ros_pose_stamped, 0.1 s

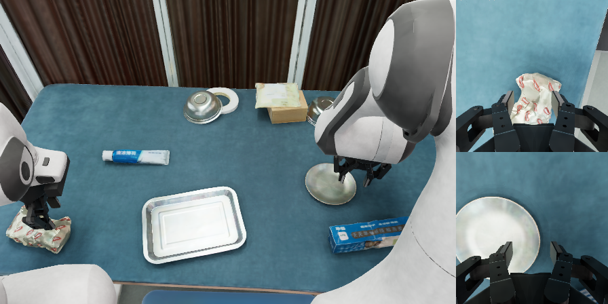R 440 -334 48, -1 -2 -100, -18 -98 2, 50. L 285 402 92, -2 1 -100, -99 -14 2, 50. Camera -113 -39 819, 63 4 -77, 4 -100 -2
right_pose: {position: {x: 0.4401, y: -0.3335, z: 0.0481}, orientation: {x: 0.996, y: -0.090, z: -0.006, w: 0.011}}
right_gripper: {position: 0.0499}
left_pose: {position: {x: 0.2852, y: 0.4022, z: 0.0924}, orientation: {x: 0.754, y: -0.657, z: -0.013, w: 0.002}}
left_gripper: {position: 0.0495}

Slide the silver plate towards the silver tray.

right_pose: {position: {x: 0.4448, y: -0.3340, z: 0.0239}, orientation: {x: 0.996, y: -0.089, z: 0.000, w: 0.008}}
right_gripper: {position: 0.0501}
left_pose: {position: {x: 0.2890, y: 0.3553, z: 0.0991}, orientation: {x: 0.861, y: -0.509, z: -0.007, w: 0.003}}
left_gripper: {position: 0.0500}
